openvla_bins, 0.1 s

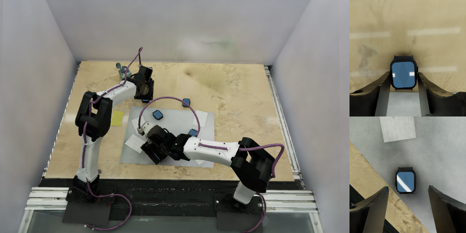R -76 151 948, -48 8 87, 63 -66 41, 66. L -153 -102 1137, 3 -6 100, 100 8 -3, 41. Camera 966, 2 -50 -86

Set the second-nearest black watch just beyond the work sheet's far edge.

129 129 129 128 129 128 192 128 128 128 128 128 128 105
